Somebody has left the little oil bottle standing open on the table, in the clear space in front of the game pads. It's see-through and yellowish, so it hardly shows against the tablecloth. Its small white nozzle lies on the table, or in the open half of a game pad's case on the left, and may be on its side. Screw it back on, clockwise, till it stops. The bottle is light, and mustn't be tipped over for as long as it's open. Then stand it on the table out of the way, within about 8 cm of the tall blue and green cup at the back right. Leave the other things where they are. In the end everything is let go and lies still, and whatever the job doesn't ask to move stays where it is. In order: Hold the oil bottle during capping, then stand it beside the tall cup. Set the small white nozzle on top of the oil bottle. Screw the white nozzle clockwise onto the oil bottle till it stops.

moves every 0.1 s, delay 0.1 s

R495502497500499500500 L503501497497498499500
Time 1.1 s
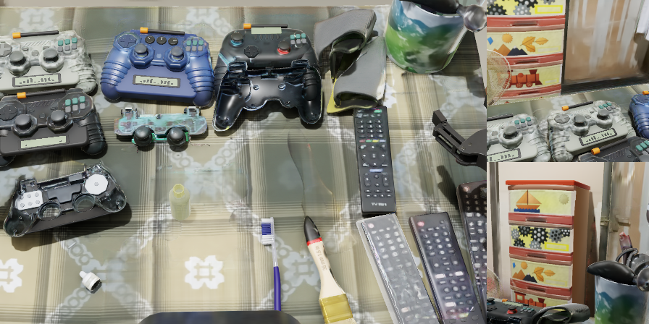C564 R574688361469528591594497533066e573678241 L420689354523559577597496474066e421676257

R490504495500497500500 L506502495494496498500
R482506491499495500500e507496488 L510502492490494497495
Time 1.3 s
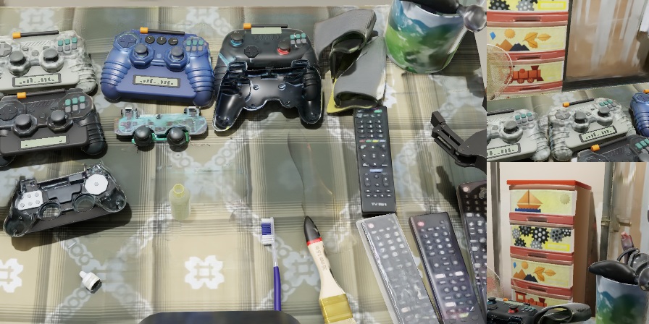C564 R572688360467528590594497535066e573678240 L421690353522562575597493478066e421676259

R478508488499494500500e510494484 L512502490486492497495e490492517
R480509486499493499500 L514502489485491497493e489489521
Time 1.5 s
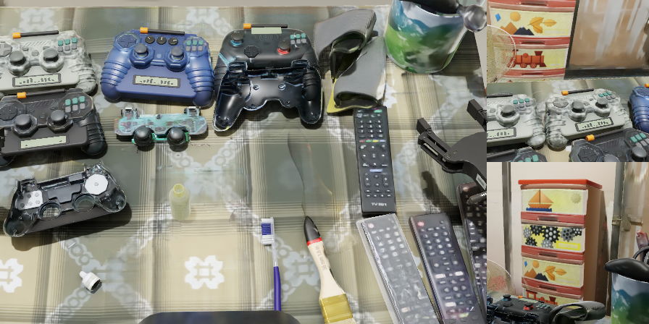C564 R567690357463528588592497539066e574677238 L424691351520569569598487485062e420674262

R479509487499493500500 L512502489486491498500
R476509487498493500500 L512502489486492497494
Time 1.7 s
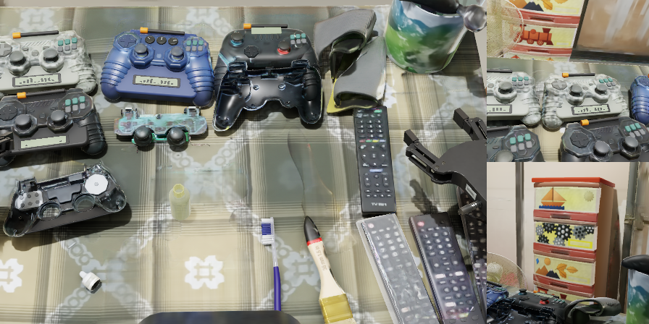C564 R563691355458529586590497544066e574677236 L427692348516576562598483495058e419672267

R476510487498494500500e507494488 L513501490486492496500
R476509488499493500500e510493487 L513501489486491497495e492483525
